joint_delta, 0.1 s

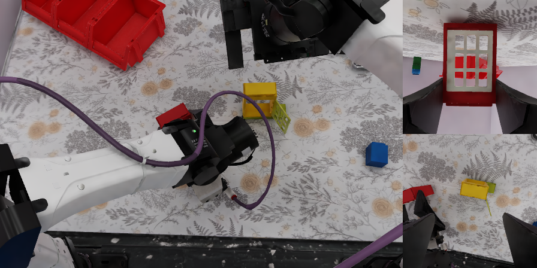R joints 40 103 111 -67 13 26, 333 -60 240, 54 15 -83, 18 -98 -6, 90. L joints -57 100 62 -47 -36 93, 279 104 78, 54 24 -81, -50 86 -7, 64. Camera 7 -2 705, 37 8 -92, 2 -100 -8

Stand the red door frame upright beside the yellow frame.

R500500500500500500501 L494535522471464503497
